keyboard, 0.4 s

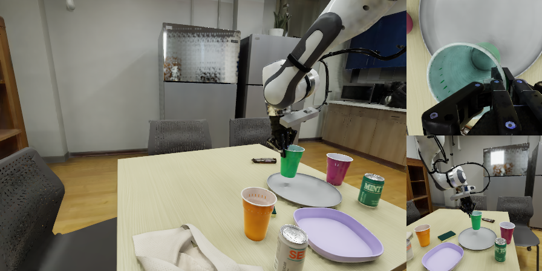R 324 262 731, 25 96 7, -89 26 -38, 8. Camera 403, 1 26 97, 100 -3 0

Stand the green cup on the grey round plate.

> d8 f17 w5 k1 x1
